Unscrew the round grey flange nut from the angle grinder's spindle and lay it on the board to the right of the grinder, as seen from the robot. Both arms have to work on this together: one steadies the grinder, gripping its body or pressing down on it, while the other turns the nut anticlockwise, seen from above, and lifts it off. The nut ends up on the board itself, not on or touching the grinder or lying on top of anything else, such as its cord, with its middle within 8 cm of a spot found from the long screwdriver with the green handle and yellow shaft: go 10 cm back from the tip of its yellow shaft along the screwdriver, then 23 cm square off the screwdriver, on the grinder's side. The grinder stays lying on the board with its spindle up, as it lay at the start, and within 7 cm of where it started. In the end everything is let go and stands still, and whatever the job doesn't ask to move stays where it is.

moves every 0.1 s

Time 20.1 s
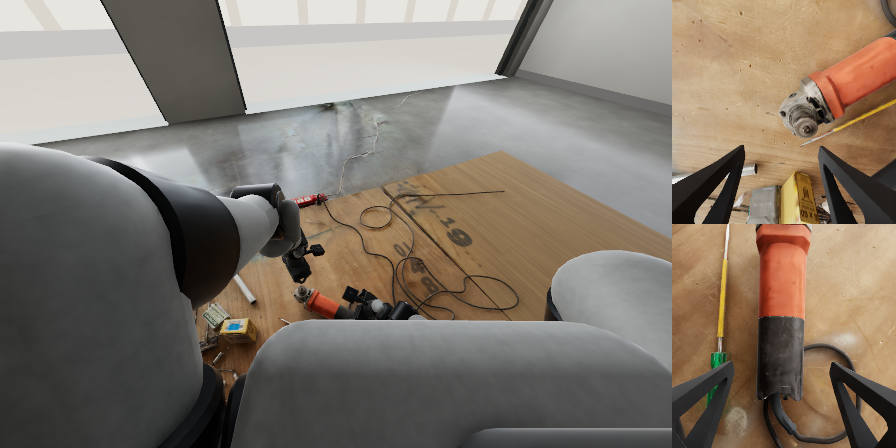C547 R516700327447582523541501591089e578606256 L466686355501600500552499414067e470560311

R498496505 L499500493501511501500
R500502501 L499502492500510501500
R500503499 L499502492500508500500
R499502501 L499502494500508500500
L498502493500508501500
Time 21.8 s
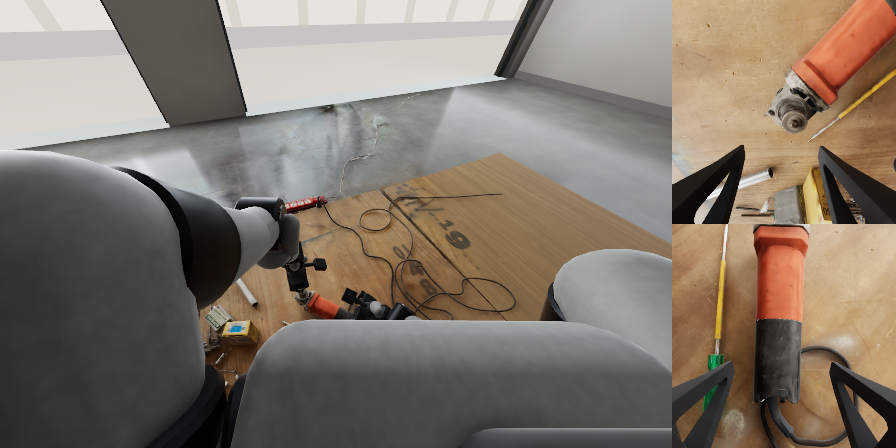C547 R516706328447582522541501591089e573607258 L466693351500600500528500404067e470565309

R498508497498501496500 L504505495500514500500
R497510497498501496500 L504506495500516500500
R500513497497501495500 L503508496500517500500
R499512498498501495500 L502508497500517500500
R499510500498501495500 L501508498500517500500
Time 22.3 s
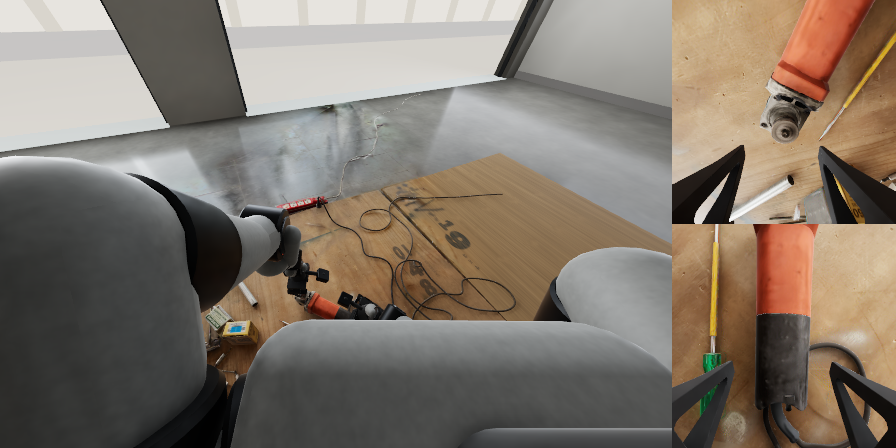C547 R514712326454586520541501591089e568608261 L468698348500600501495500400067e471569308

R500511500498501495500 L501509498500517500500
R501511501498501495500 L501509498500517500500
R501511500498501495500 L501509497499517500500
R500505501499501497500 L500505498499510500500
R500505501499501498500 L499504498499507501500
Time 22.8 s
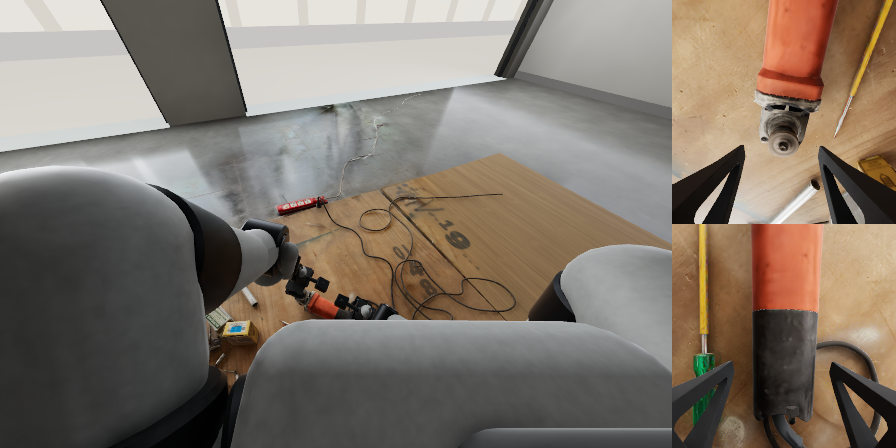C547 R514717326460590517542501591089e562607265 L468702348500600501469501405067e470575305

R502507500 L499504499500509501500
R501507500499501498500 L500505499500510500500
R498504501 L499504499499507500500
R497503503 L499504499499507500500
R499504502 L499504499500508500500
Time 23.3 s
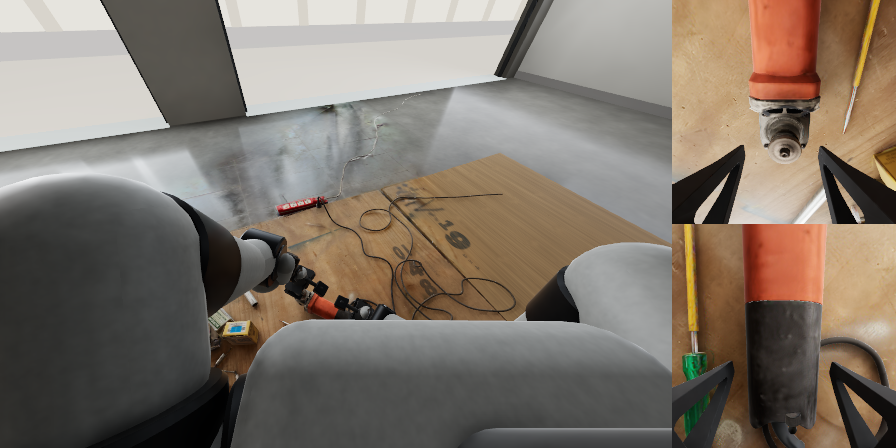C547 R515721326462591516543502590089e558607268 L469704348500600501455501411067e468578303

R499504501 L499503498500506501500
L499501498
R498499501
L501499502
L500499502
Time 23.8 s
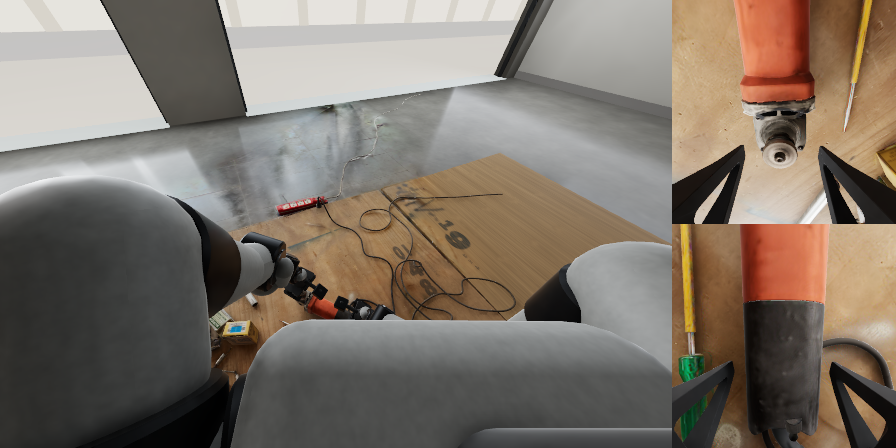C547 R515722326462591516543502590089e556607270 L468705348499600501451501413067e468579302

L500499502
L500499500
hold
hold
R501499500500500500460 L500498499499500500460
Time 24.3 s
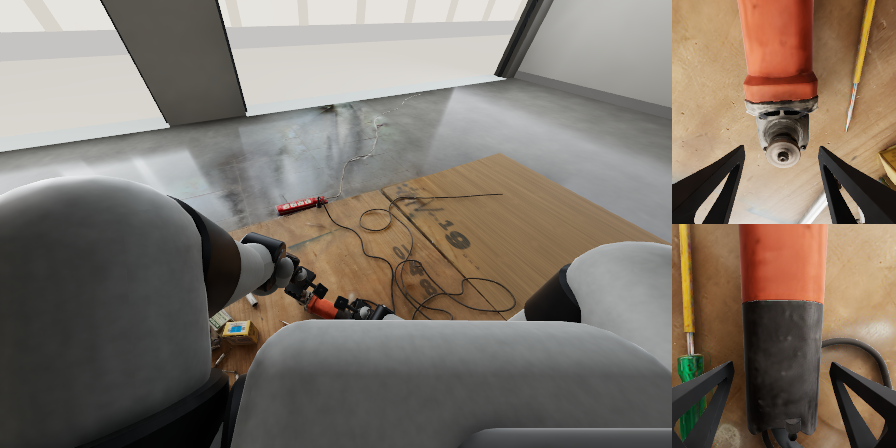C547 R515722326462591517543501590082e556607270 L468705348499600501451501413060e468579302

R501499500500500500460 L501496499499500500460
R500499500500500500460 L501497498500500500460
R500499500500500500460 L500498500500500500467
R500499500500501500460 L500499500500500500471
R500499500500501500460 L500499500500500500471
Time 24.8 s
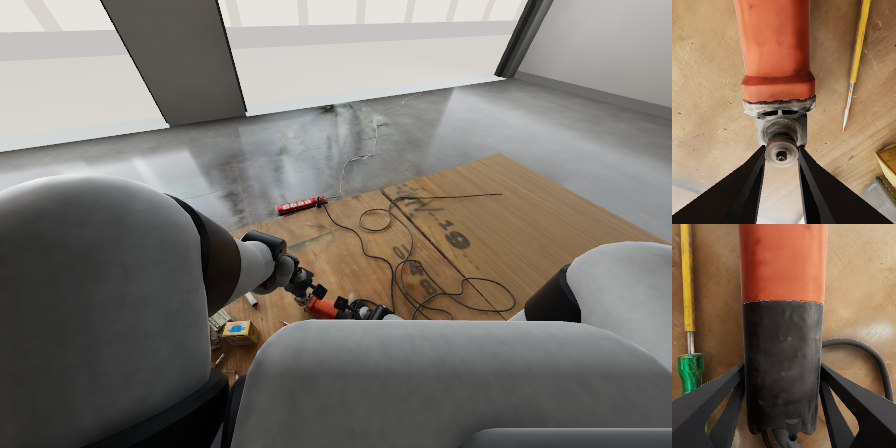C547 R515722326462591517542501591063e556607270 L468705347499600501452501413029e468579302

L500498500499496500471
L500498501500492500490
R499498501 L500498500500486500490
L500498500500483499490
L500498501500482499490
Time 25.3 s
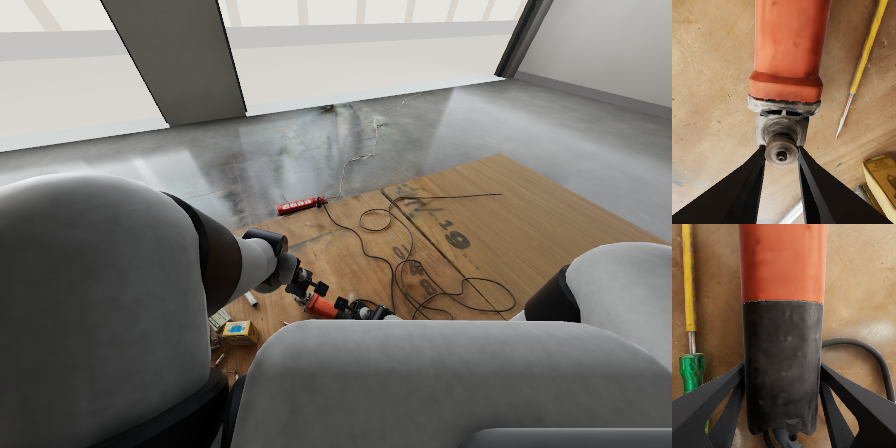C547 R515722326462591517542501591063e557607269 L468705347499600501468501405029e469578303

L500498501500482500490
R500499502 L500498501500483500490
L500498501500483500490
L500498501500482500490
L500498501500482500490
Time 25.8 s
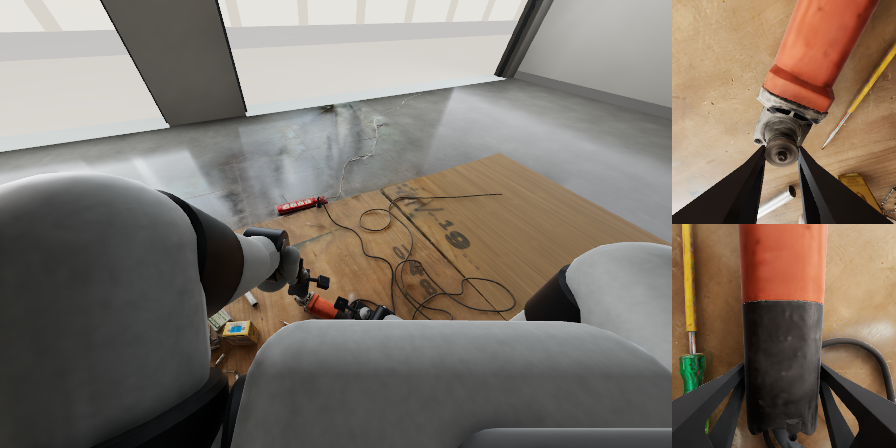C547 R515722326462591517542501591063e557607269 L468705347499600501497501400029e470577304

L500498501500482499490
L500498501500482499490
L499498501500482500490
L499498501500482500490
L500498501500482500490
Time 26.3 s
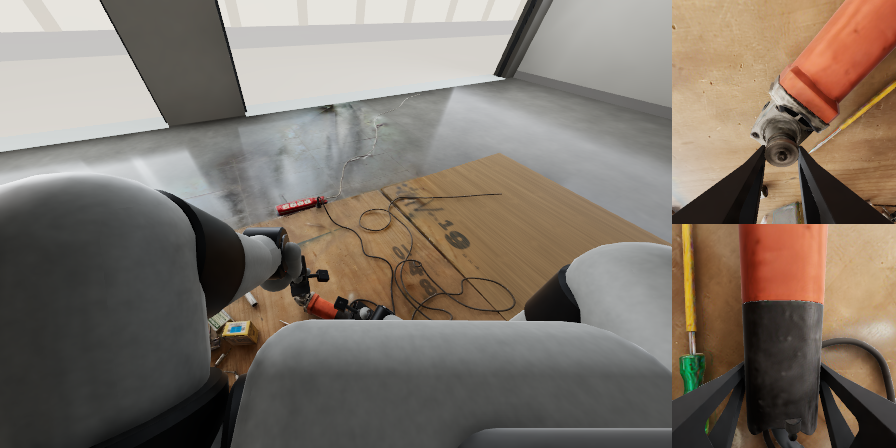C547 R515722326462591517542501591063e557607269 L468705347499600500524501403029e470577304

L500498501500482500490
L500498501500482500490
L500499501500482500490
L500499500500482500490
L500499500501482500490
